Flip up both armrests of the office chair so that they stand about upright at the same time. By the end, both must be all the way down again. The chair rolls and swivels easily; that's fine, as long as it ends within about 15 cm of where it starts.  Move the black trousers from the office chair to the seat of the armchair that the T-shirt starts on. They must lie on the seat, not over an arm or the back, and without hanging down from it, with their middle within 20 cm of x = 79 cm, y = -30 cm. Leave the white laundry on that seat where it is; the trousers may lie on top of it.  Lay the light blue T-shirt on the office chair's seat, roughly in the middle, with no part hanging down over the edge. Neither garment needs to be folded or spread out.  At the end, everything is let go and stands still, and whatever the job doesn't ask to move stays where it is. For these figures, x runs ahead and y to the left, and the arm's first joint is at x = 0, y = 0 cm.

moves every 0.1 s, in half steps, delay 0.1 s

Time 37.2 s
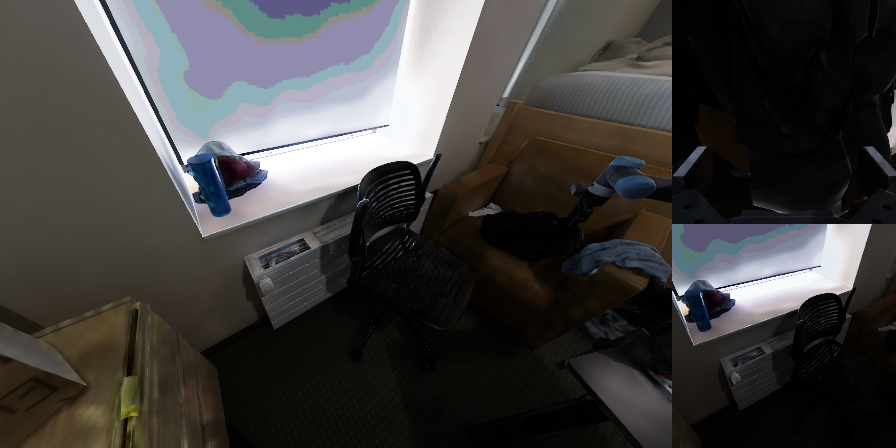C540 R778652438499600499563501577084

R502366498
R499376482500502498500
R499384468500504498500
R497400438502508498500
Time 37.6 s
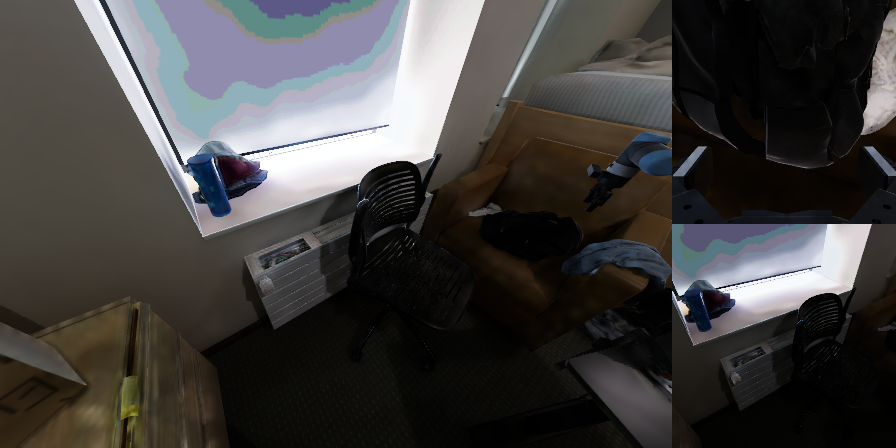C540 R778631437500600499564501577084

R498408419502510500500
R496426389502516500500
R498436375500518500500
R496448357502520500500
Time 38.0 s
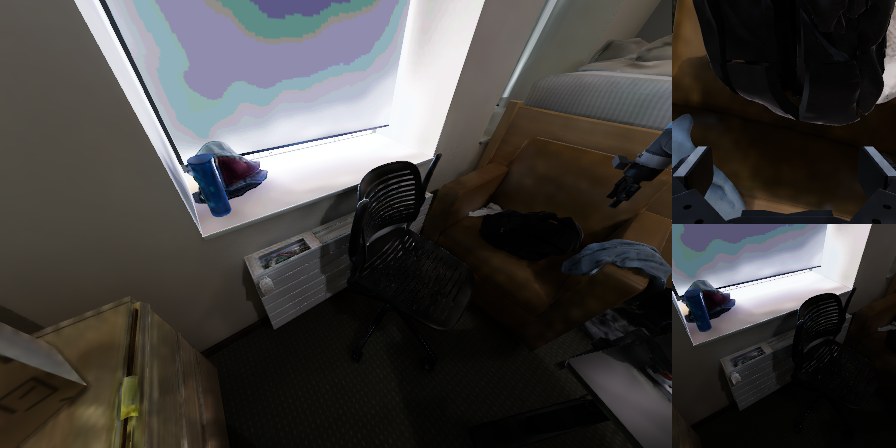C540 R777616421500600499569501572084

R496450357502518500500
R495452353502518498500
R495452355500520498500
R496454363500518498500
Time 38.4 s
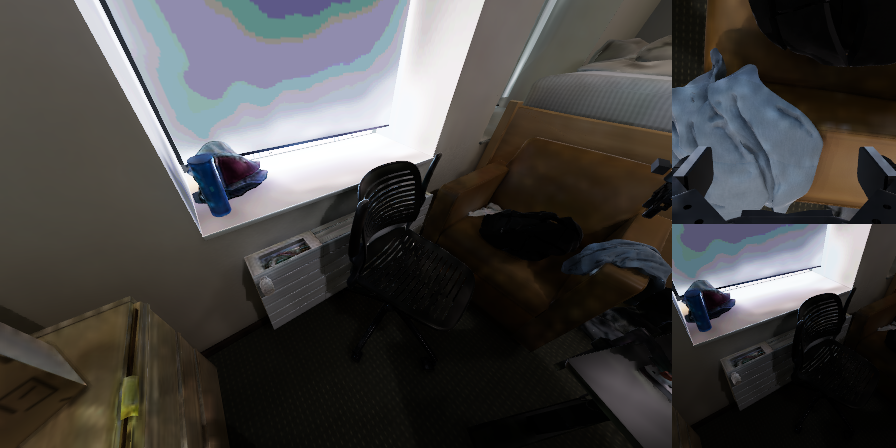C540 R775608394500600499577501564084

R496458371502518500500
R498468403502512500500
R498476430502510500500
R501486467
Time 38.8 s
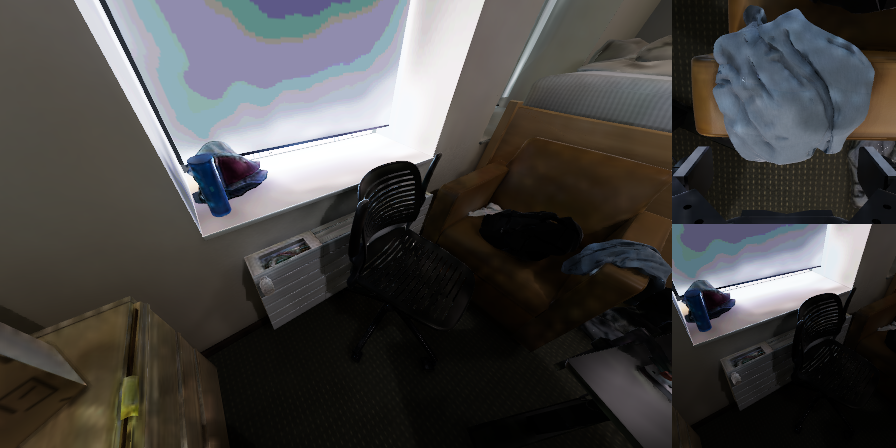C540 R774602373500600499583501556084

R500490484
R502494500
R502496500
R502496500
R502496500
hold
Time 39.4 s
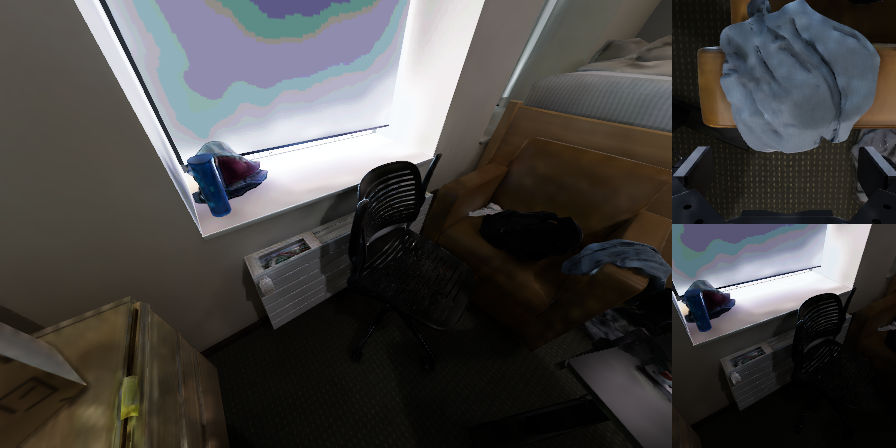C540 R774601370500600500584500555084

hold
hold
R511510508495500509475
R522520515488500516475
R540538529478500531477
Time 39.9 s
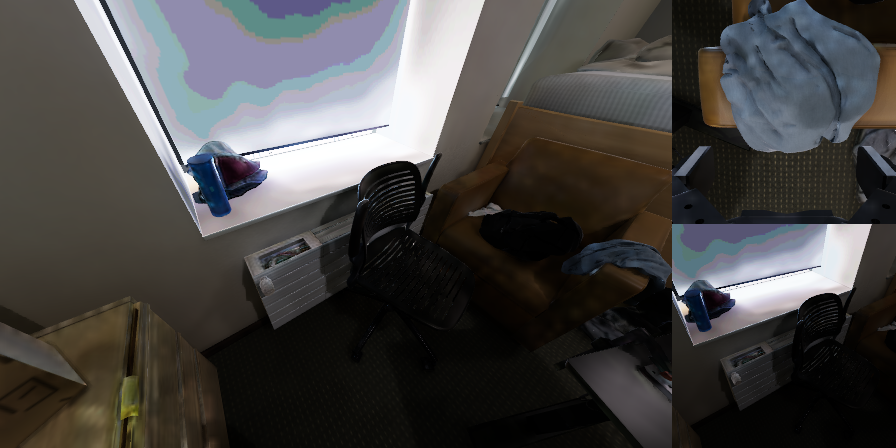C540 R775602371497600498584503555076

R552550535473500540492
R563562545469502549500
R565564547467502551500
R568566549465500552500
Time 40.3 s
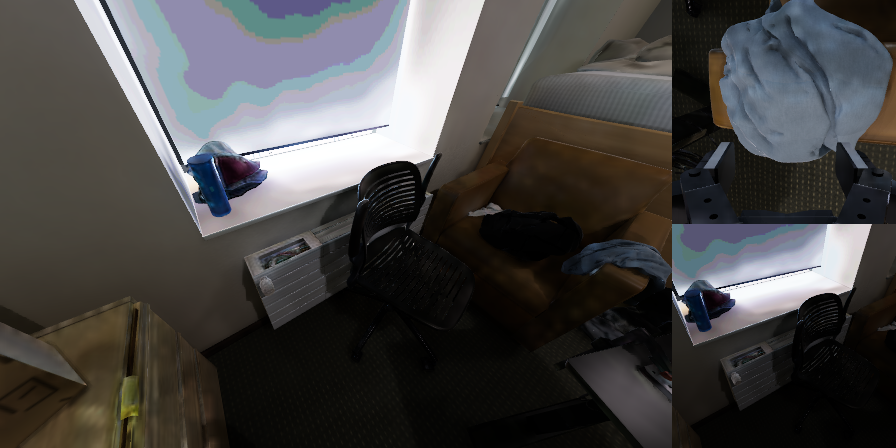C540 R785610378472594481579534551060

R567566547467500551500
R563566543470500547500
R556564538472502544500
R532558524480500531500
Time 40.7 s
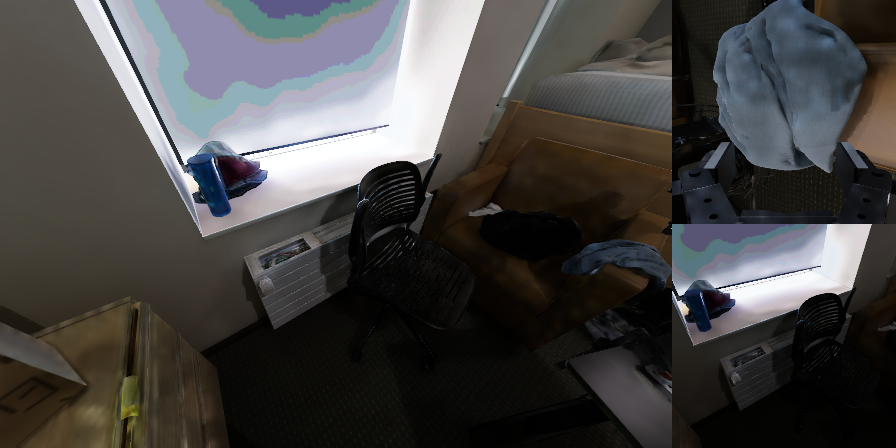C540 R796621386445575464563566541060

R514554512487500520500
R493552497493500509500
R489554494497500507500
R482552488
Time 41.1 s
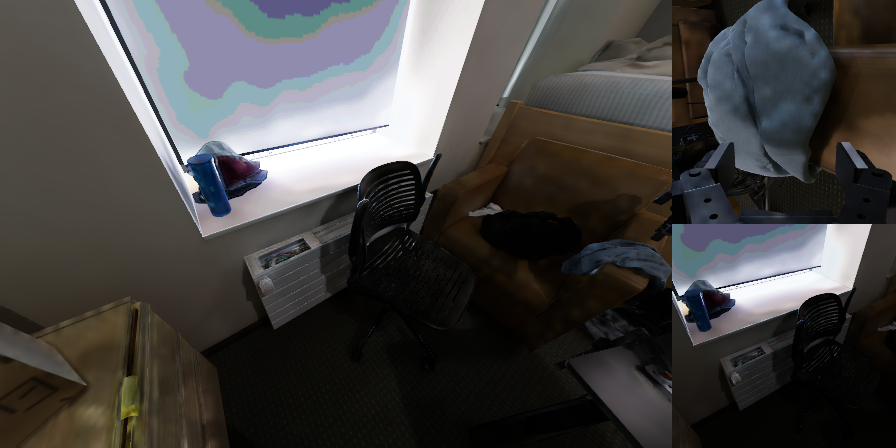C540 R799630388436565458555576535060

R482550488
R486534490
R491518495
R496508499
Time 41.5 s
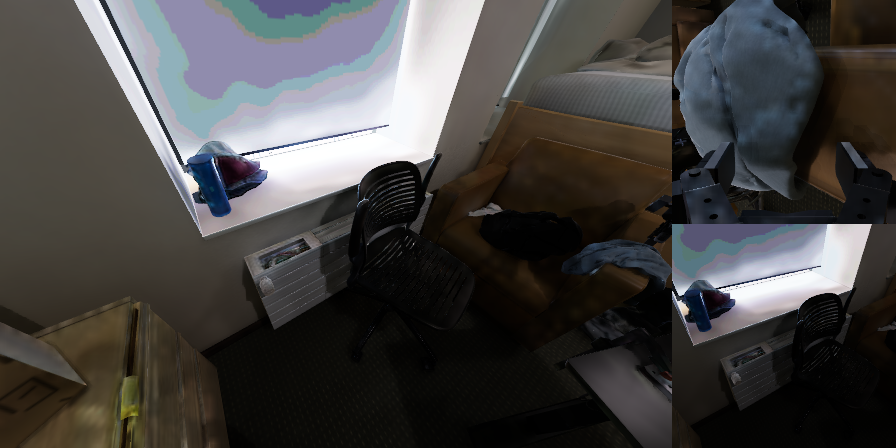C540 R797636386436565458554576535060

R496506499
R496506499
R496506501
R498504500
hold
